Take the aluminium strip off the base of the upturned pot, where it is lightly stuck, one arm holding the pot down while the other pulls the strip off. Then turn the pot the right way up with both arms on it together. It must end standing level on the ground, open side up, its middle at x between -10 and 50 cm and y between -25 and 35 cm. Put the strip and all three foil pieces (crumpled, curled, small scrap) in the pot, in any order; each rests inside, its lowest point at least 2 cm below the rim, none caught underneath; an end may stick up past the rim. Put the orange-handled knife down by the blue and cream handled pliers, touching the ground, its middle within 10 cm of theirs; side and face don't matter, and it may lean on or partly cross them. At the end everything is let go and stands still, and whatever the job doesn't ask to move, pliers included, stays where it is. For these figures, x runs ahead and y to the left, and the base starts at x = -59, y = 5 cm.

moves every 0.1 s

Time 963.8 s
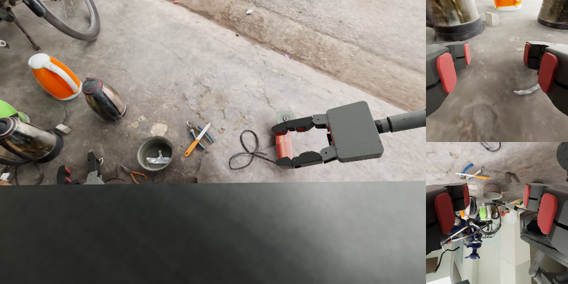C566 R562672323415553500500499400106e669575266 L344728324451539578586507550106e388625204 E500565

hold
hold
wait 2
L500495500
L500491499
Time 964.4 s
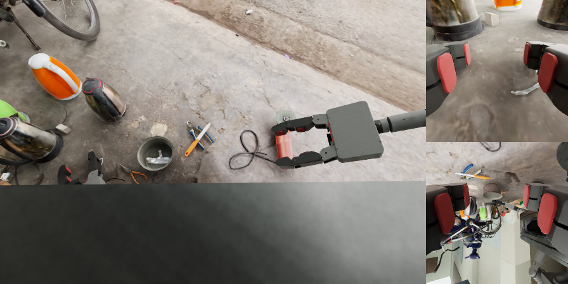C566 R562672323415553500500499400106e669575266 L345726325451539578586506551106e387624204 E500565

L505494502500507500500
L510499504501514500500
L512500504501517501500
L513499505501517501500
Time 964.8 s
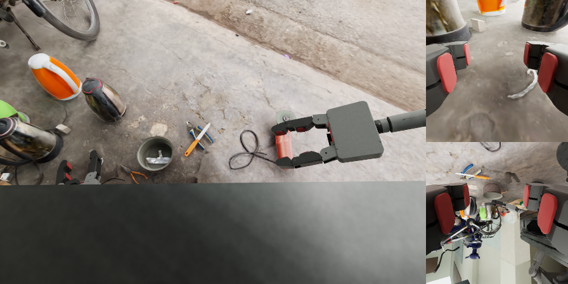C566 R562672323415553500500499400106e669575266 L348725327466538586594507534106e377621203 E500565

L513498506501516501500
L513498507502516501500
L513499506502517501500
L513499506501517500500
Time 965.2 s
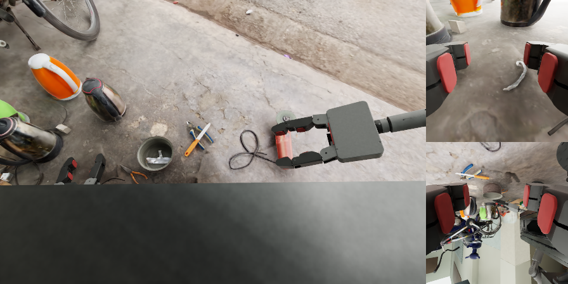C566 R562672323415553500500499400106e669575266 L354726327487537592599507511106e366619208 E500565

L512497508502516500500
L513497508502516501500
L507502505501510501500
L501506503500503500500
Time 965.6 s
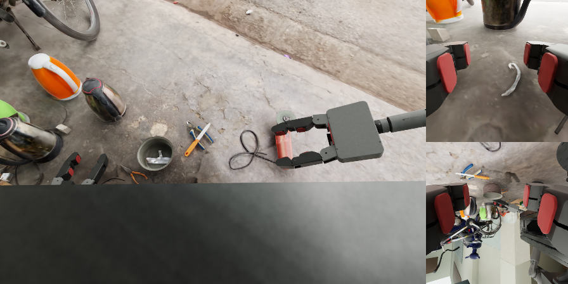C566 R562672323415553500500499400106e669575266 L357726330503535594599508494106e361619217 E500565

L498506502
L497505501
L494502501
L493500501
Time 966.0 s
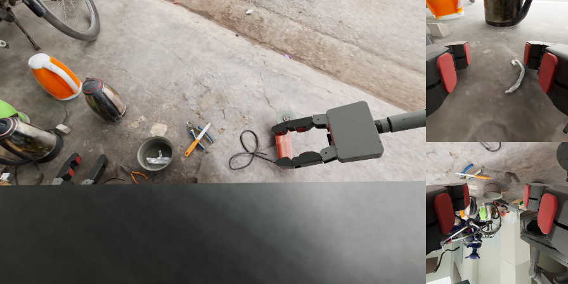C566 R562672323415553500500499400106e669575266 L355728330503535593600507494106e364621220 E500565

L491500500501496500500e505502499
L491500499501492500500e505501490
L496500499500495500500
L496500498500494500500
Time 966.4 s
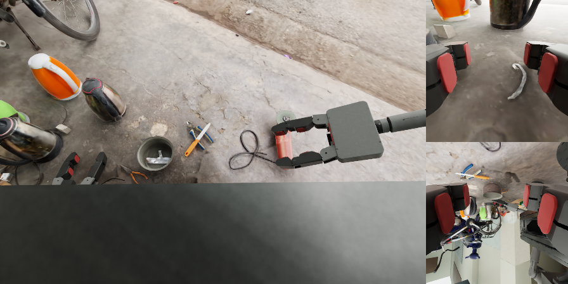C566 R562672323415553500500499400106e669575266 L353727331496534594600507502106e366622219 E500565

L495500497500491500500
L495501495499490500500
L496501495499490500500
L494501495500489500500
